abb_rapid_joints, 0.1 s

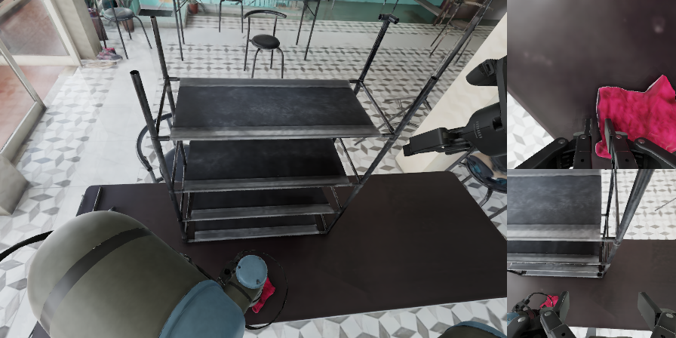R joints -72 -53 -111 -78 84 15, 373 -404 621, 50 2 -86, 1 -100 -2, 87. L joints -132 -132 -123 -15 89 -91, 265 -74 22, 1 0 -100, 75 -66 0, 20. Camera 78 -2 947, 63 -14 -77, -12 -99 8
T_ROB_R: MoveAbsJ [-72.2,-53.3,-110.6,-77.7,83.7,15.2], vmax, fine, tool0;
T_ROB_R: g_MoveTo 87.4;
T_ROB_L: MoveAbsJ [-132.1,-132.4,-123.3,-15.0,88.8,-91.2], vmax, fine, tool0;
T_ROB_L: g_MoveTo 19.7;

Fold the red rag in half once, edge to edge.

T_ROB_L: MoveAbsJ [-131.9,-132.5,-123.2,-15.2,88.3,-91.4], vmax, fine, tool0;
T_ROB_L: g_MoveTo 0.0;
